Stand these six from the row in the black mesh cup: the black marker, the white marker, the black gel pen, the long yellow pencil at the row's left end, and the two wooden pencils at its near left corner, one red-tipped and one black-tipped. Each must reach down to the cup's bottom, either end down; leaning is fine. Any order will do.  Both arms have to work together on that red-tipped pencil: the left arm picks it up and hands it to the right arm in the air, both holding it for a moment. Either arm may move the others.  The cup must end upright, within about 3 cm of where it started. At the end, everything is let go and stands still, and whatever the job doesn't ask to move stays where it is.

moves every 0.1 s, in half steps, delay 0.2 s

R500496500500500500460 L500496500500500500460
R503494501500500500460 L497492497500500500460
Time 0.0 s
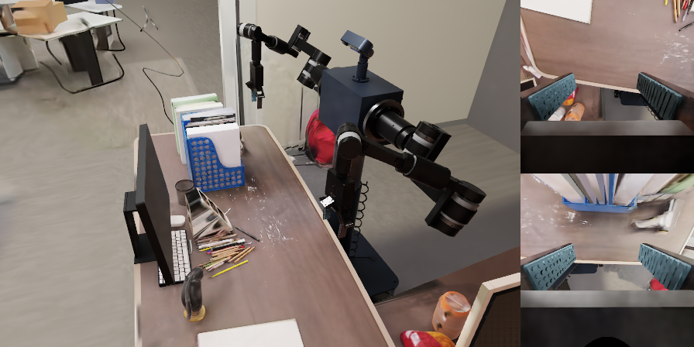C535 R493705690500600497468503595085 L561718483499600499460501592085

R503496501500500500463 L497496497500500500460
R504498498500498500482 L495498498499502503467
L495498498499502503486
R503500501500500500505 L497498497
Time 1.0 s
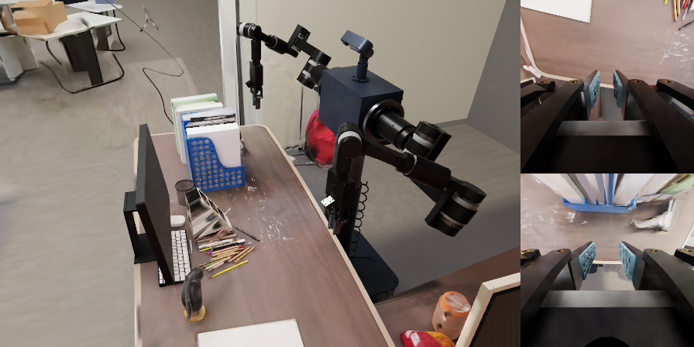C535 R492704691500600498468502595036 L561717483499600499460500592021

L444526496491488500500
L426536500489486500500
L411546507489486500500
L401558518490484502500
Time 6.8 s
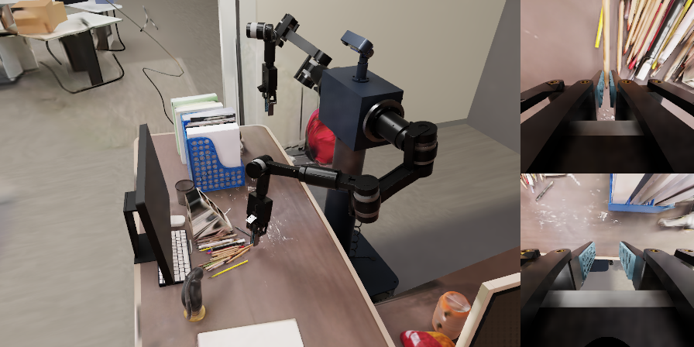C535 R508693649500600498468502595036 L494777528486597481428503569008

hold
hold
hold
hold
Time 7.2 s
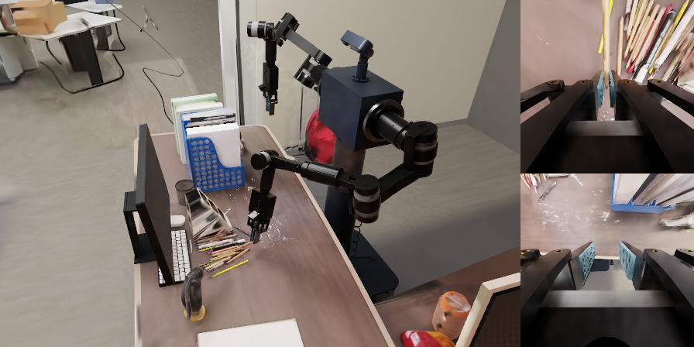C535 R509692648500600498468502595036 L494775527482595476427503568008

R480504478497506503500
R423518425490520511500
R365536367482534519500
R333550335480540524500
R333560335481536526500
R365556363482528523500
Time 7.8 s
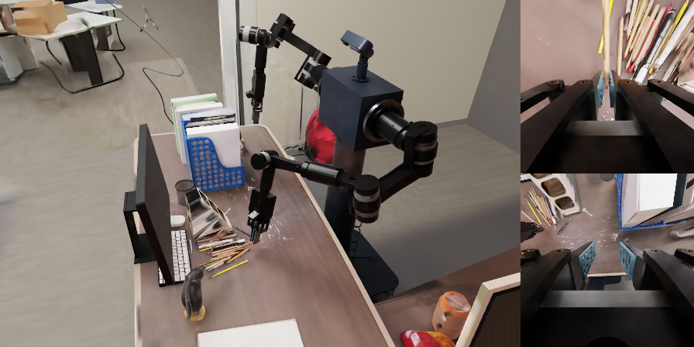C535 R483697623485598487491512599036 L494775527482595476427503568008

R418538414489516514500
R470516467496506506500
R498504496
hold
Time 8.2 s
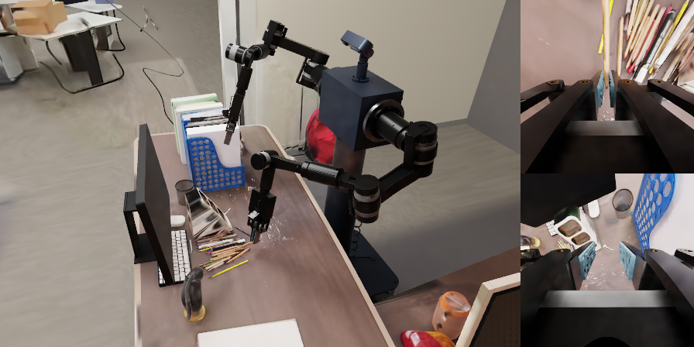C535 R463706603472594482503520598036 L494775527482595476427503568008

hold
hold
L489492516497508503500
L463468556490528513500
L437436609483552525500
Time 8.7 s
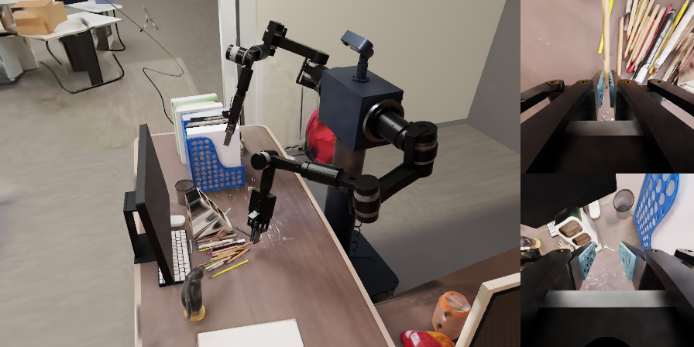C535 R464706603472594482503520598036 L493775527481595475428504570008

L422406659477570537500
L428382698473578543500
L451368721473578547500
L479370715476570545500
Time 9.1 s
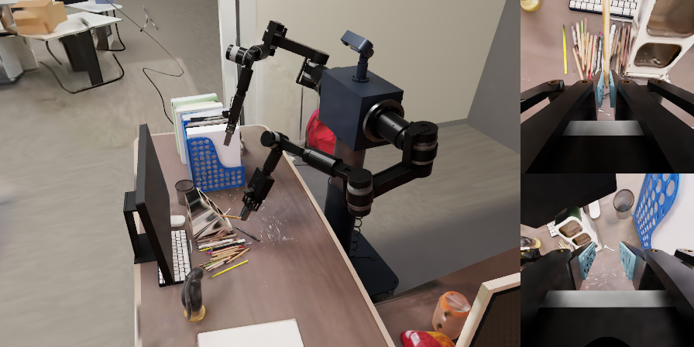C535 R464706603472594482503520598036 L478756559446582479469505595008

L502392678483556536500
L510432612490534522500
L506474543497512508500
L501496508
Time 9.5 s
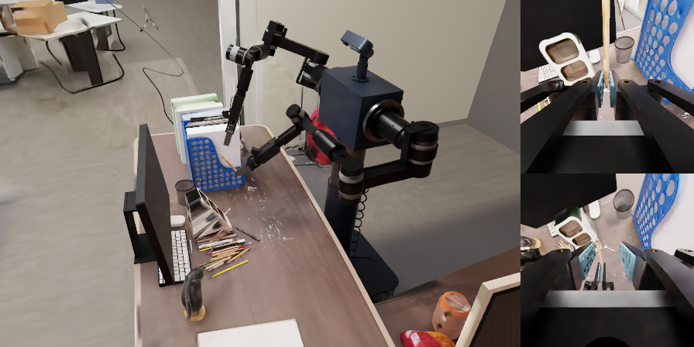C535 R464706603472594482503520598036 L476733597421562498508514599008

hold
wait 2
R498512496
R496522495
R494526496500500500495
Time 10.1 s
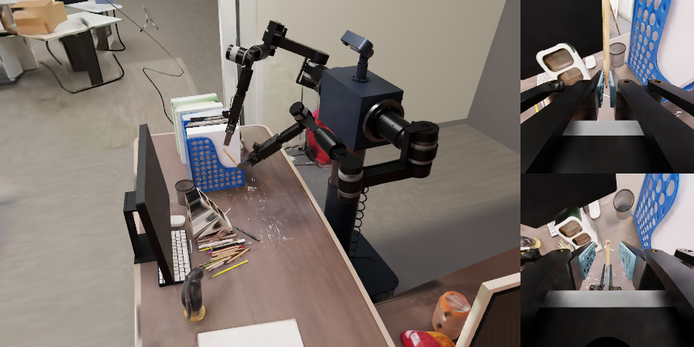C535 R463706603471594482503520598036 L476733597421561498509515599008

R494526496500500500495
R494526496502500499495
R494526496502500499494
R493524494500500500494
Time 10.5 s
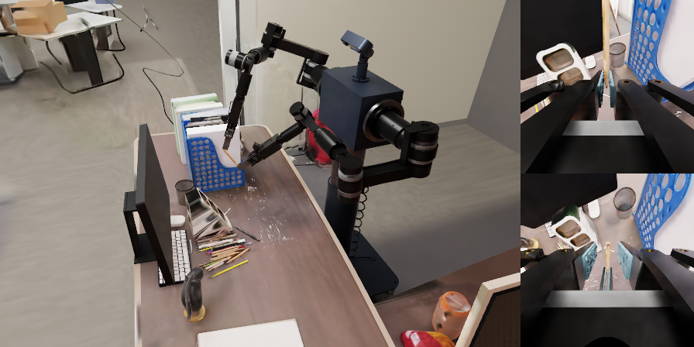C535 R462712602471594482503520598030 L476733597421561498509515599008

R496524495499500498494
R497516497499500498494
R497506499500500500494
R500500500500498500494
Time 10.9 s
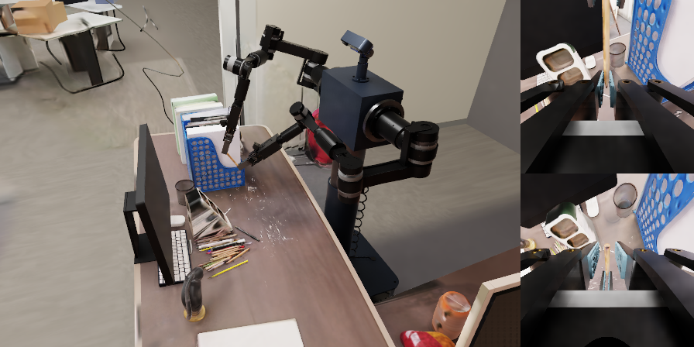C535 R461716601472594482504520598022 L476733597421561498509515599008

R500500500500498500494
R500500500500500500495
R500500500500500500495
R500500500500500500495
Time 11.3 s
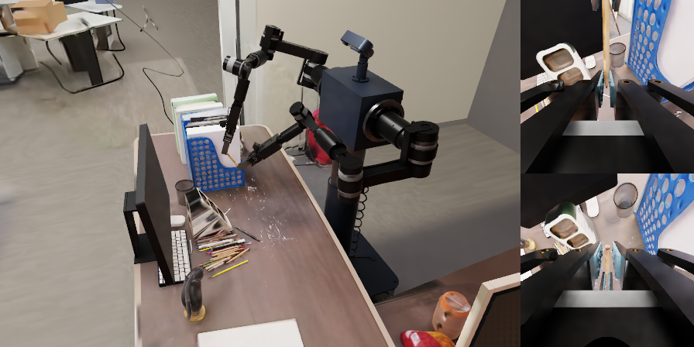C535 R461716601472594482503520598011 L476733597421561498509515599008

R500500500500500500495
R500500500500500500495
R500500500500500500495
R500500500500500500495
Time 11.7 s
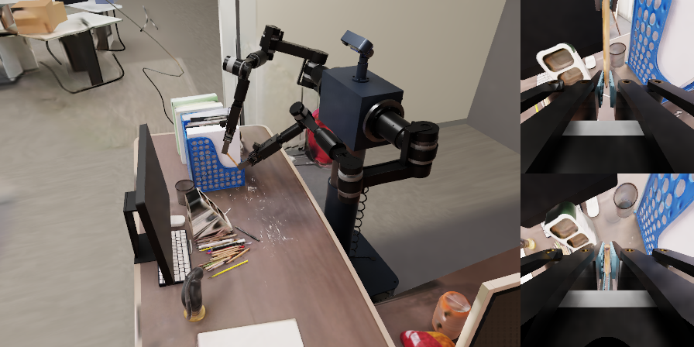C535 R461716601472594482503520598008 L476733597421561498509515599008

R500500500500500500507 L500498500500500500514
L500498500500500500514
R500494500 L506492499500500500511
R500488500 L512484501
R500486500 L513480501
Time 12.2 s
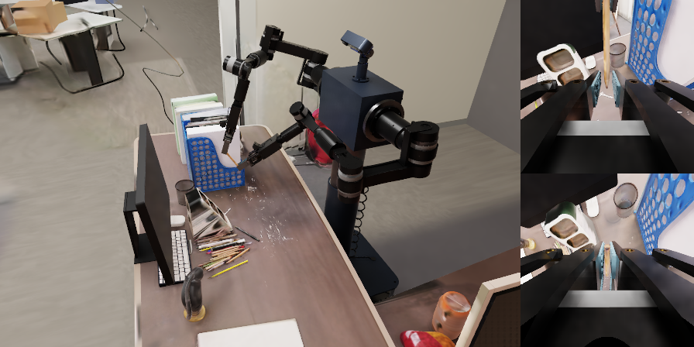C535 R460716601472594482503520598008 L476732597421561498509515599019

R500484500 L513480501
R500486500 L513480501
R500486500 L513480501
R500486500 L513478499
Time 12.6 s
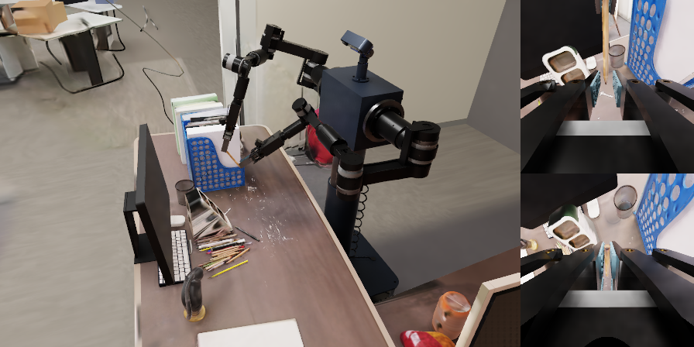C535 R460713601472594482504520598008 L479728598421561498509515599019

R500486500 L513480499
R500492500 L509488500
L503496501
hold
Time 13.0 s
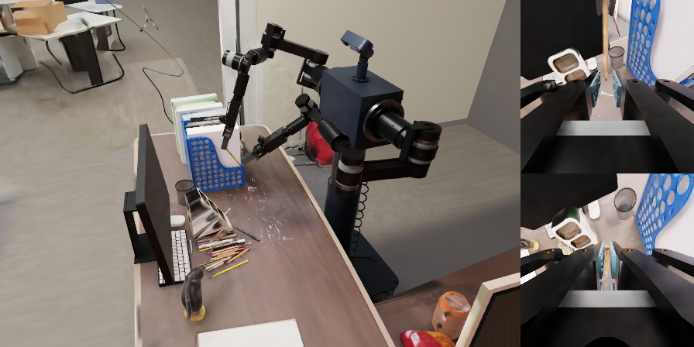C535 R460711601472594482504520598008 L482724598421561498509515598019

hold
R493502499501500502500
R472510495503502507500
R445522489504502514500
R421532485508502518500
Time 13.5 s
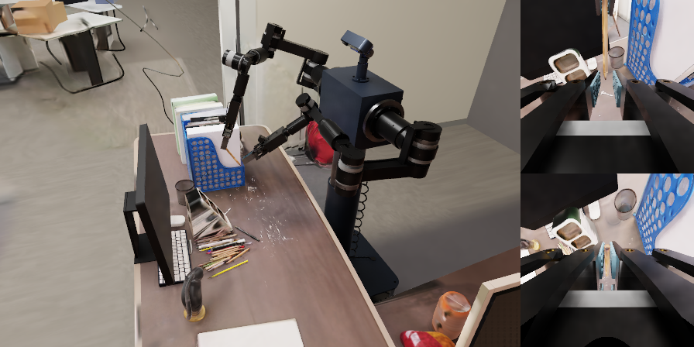C535 R458711601470594483504519598008 L482724598421561498509515598019

R404540486512504521500
R398546486513502525500
R395548490517500528500
R396550493519500529500
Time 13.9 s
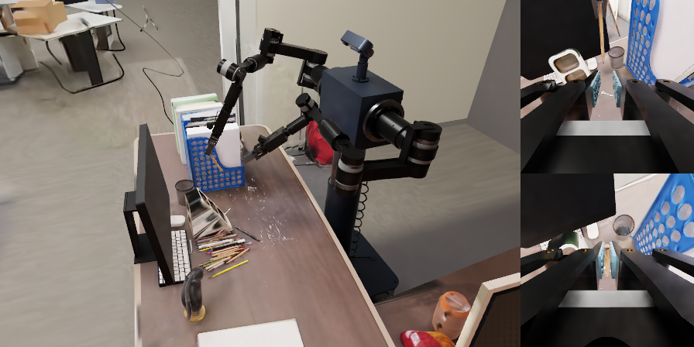C535 R437719598454588491503512599008 L482724598421561498509515598019

R406550496522498530500
R419546499524496529500
R431540502525496526500
R444534503524494524500
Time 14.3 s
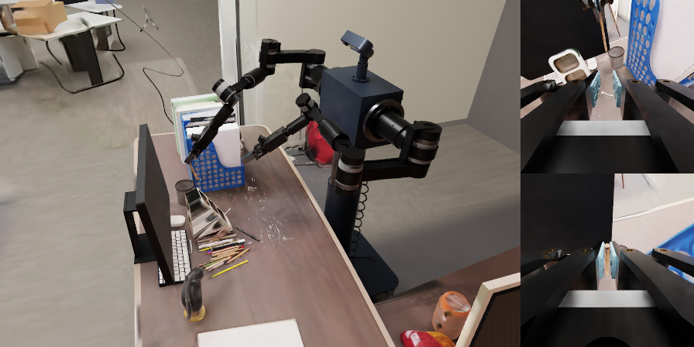C535 R416729598436576504501496600008 L482724598421561498509515598019

R461528500522494521500
R472520501518494516500
R482514499514496511500
R491508500510498507500
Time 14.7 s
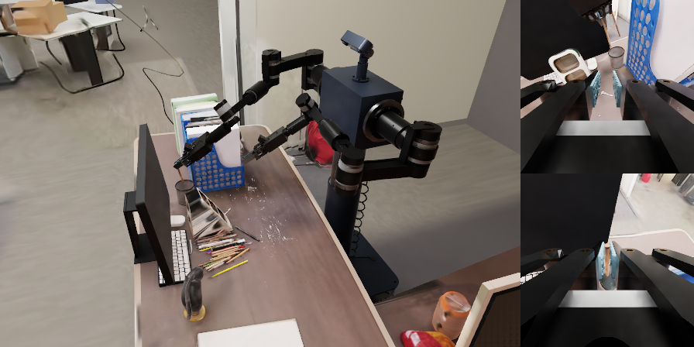C535 R406734599424564512499480598008 L482724598421561498509515598019

R499504498
hold
hold
hold
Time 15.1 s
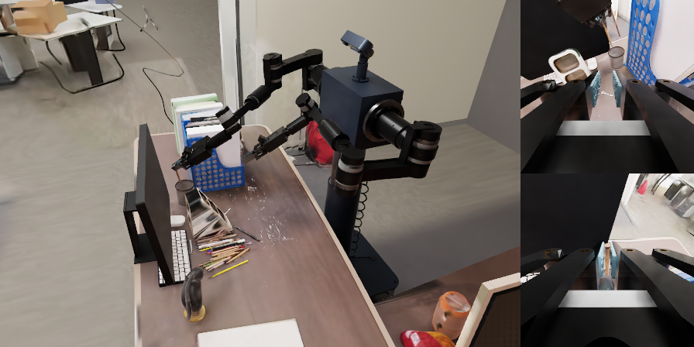C535 R405735599422561515499475597008 L482724598421561498509515598019

hold
L496510486500496496500
L484540448500486485500
L477576403500476471500
L481604368506466458500
L495624349510460449500
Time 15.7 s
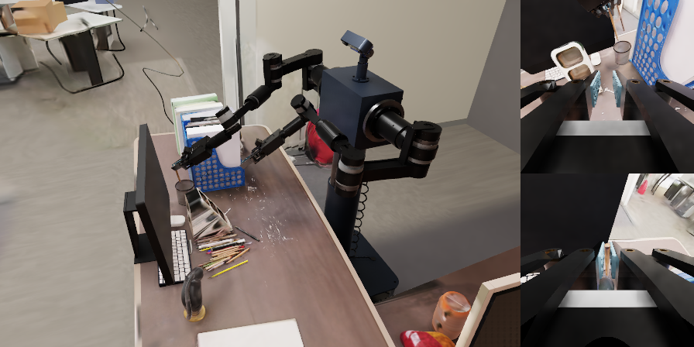C535 R404735599422561515499475597008 L479732587429570491501514599019

L515632345515458445500
L533630352522458446500
L545618369526458449500
L548600387526460456500
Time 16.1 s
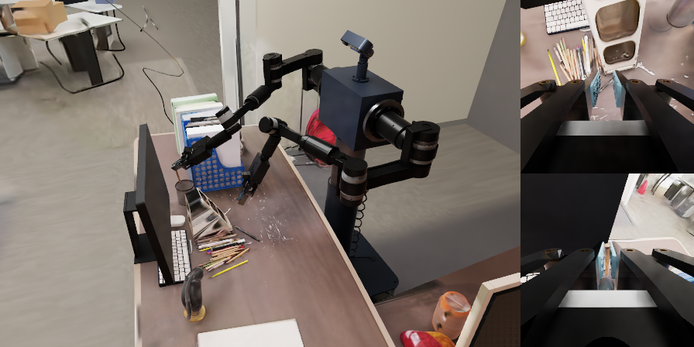C535 R405735599422561515499475597008 L481760554466593484476508597019

L546578412525466467500
L536556438520474476500
L521532462511484486500
L507512486505494496500
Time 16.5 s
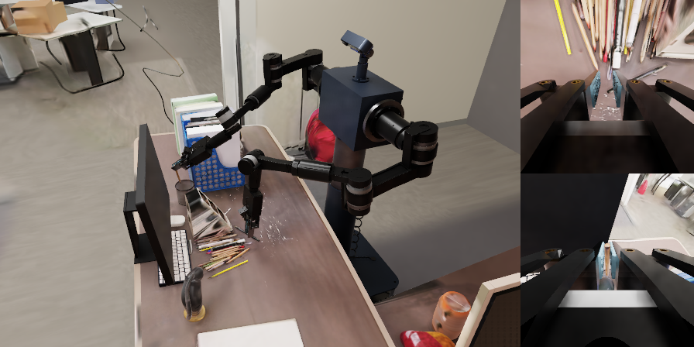C535 R405735599422561515499475597008 L490777534495600496453501588019

hold
hold
hold
hold
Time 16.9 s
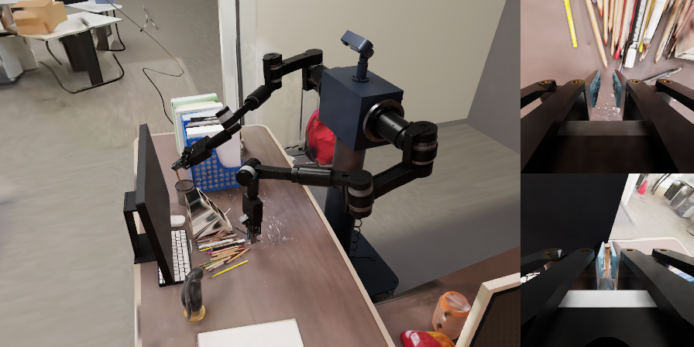C535 R404735599422561515499475597008 L491779533497600498451500587019

R501510502 L498508496
R501518506 L497516493
R501522506 L497520493500502500500
R501522506 L497520493
R502522505 L498518495
R502522505 L499518498
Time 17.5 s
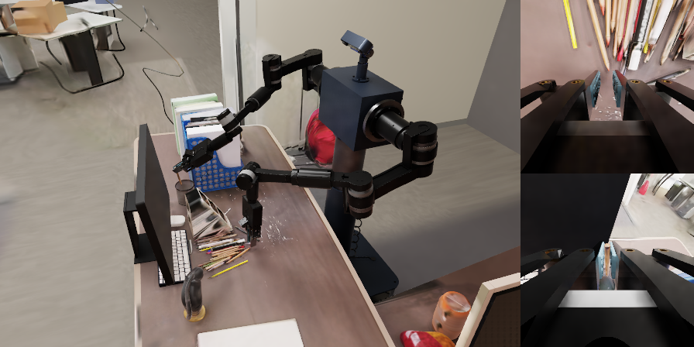C535 R405740600422561514498475597008 L491783531498600499452500588019

R502522505 L500518500
R501522506 L501516502
R501522506 L501512502
R502522505 L500510500
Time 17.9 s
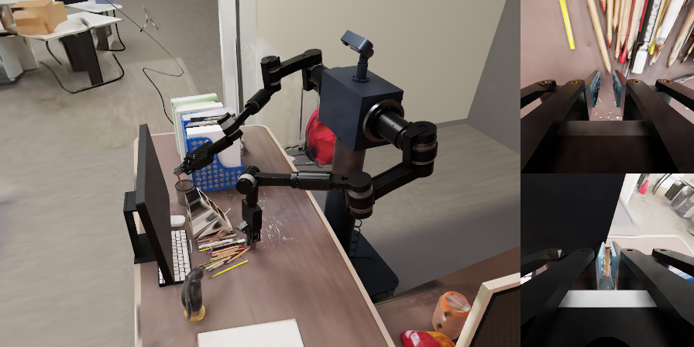C535 R405744601422561514498475597008 L491786531498600499452500587019

R502522505 L503506492500490500500
R501522506 L504502485500478500500
R500520504 L496500480500474500500
R502520504 L487500481500474500500
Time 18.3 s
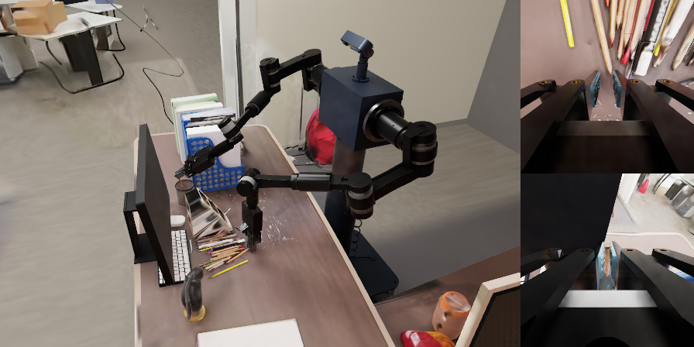C535 R406749602422561514498475597008 L491788529498600499444500583019

R504522505 L484500483500482500500
R502522505 L483500486500490500500
R501522506 L490502491500494500495
R502522505 L499506498500498500495
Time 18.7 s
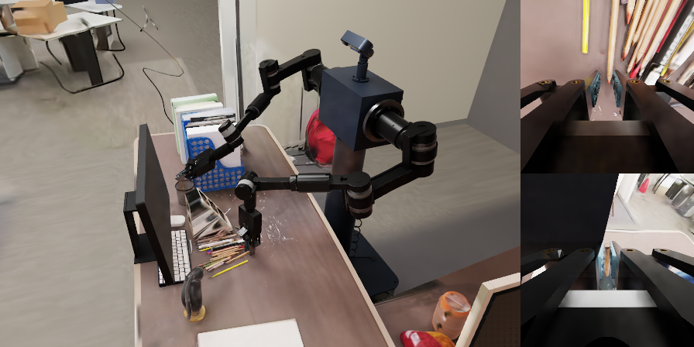C535 R406753603422561514498475597008 L489789525499600498433501574019

R502522505 L500504500500500500494
R502522505 L500500500500500500495
R502522505 L500500500500500500495
R501522506 L500500500500500500495
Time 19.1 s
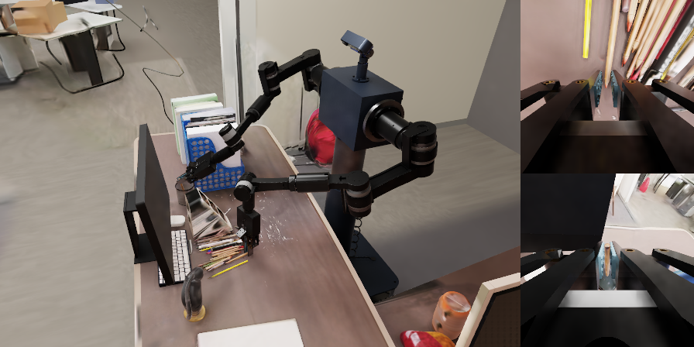C535 R407758604422561514498475597008 L488789525498600498432500574011

R499512503500500500515 L500500500500500500495
R500502500498500501515 L500500500500500500495
R502500499498500501512 L500488500500500500495
R500500500500500500505 L500478500500500500507
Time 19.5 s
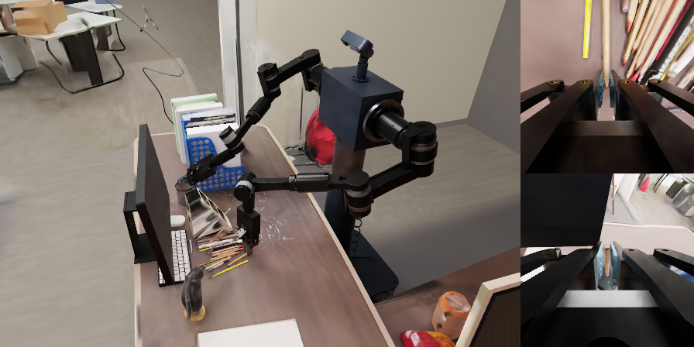C535 R407761605422561514498475597018 L488789525498600498432500574008

L500486500
R506492499 L500486500
R510482498 L500478500
R511480500500500500518 L499474498492498506500
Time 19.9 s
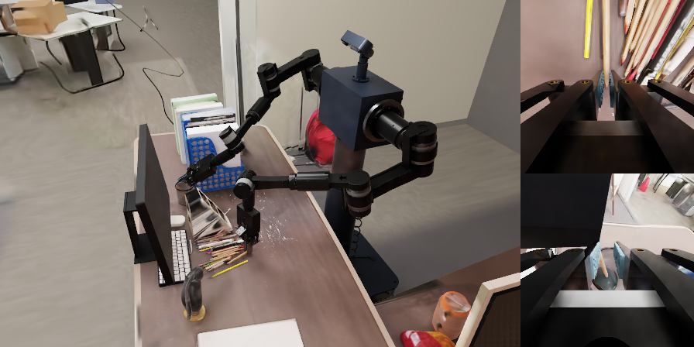C535 R407761605422561514498475597020 L488786525498600498433500574008

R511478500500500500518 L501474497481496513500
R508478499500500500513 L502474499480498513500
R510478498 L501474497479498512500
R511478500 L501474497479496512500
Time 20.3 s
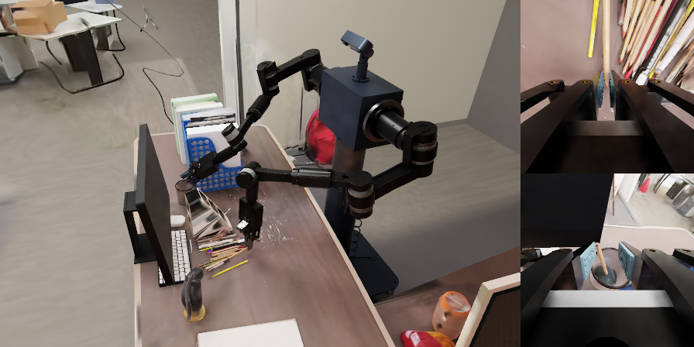C535 R410756604422561514497475597036 L489780526492599488430503572008

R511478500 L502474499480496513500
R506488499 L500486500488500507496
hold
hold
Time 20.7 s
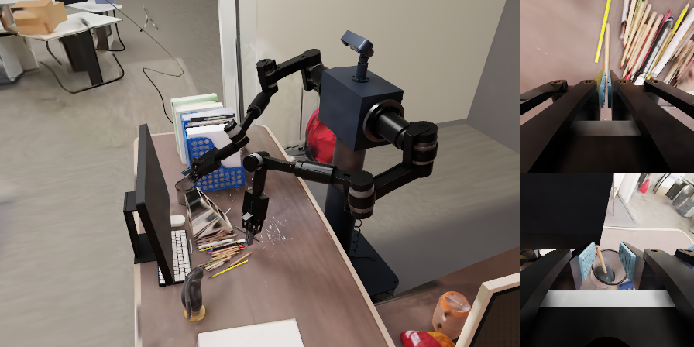C535 R412752604422561513497475597036 L489775526484596475429507570000

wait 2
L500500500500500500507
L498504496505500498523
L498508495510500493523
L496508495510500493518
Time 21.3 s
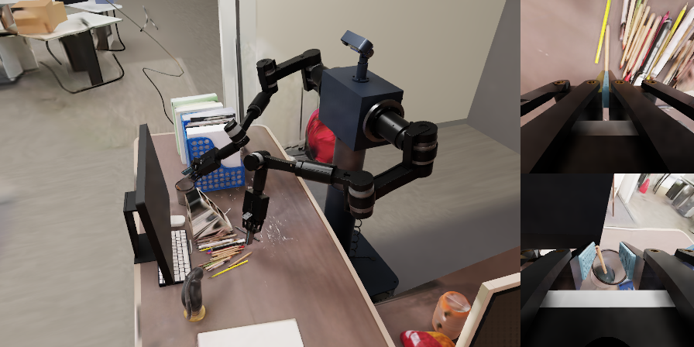C535 R412752604422561514497475597036 L489776525485596476429507570004

L497506497509500496500
L498506496509500496500
L498506496508500494500
L497504497507500495500
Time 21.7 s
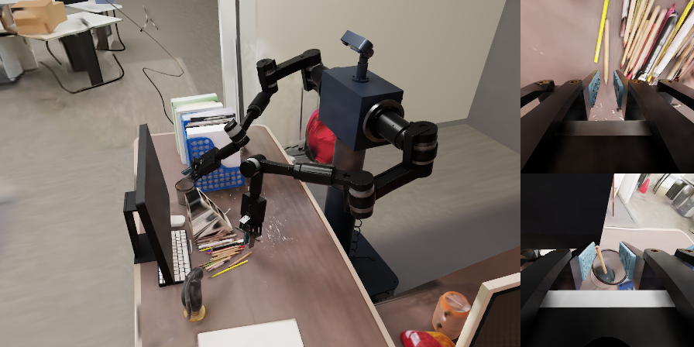C535 R412752604422561514497475597036 L489777524490598483429505571022

L497504497507500497500
L499504498507500497500
L499504498505500498500
hold
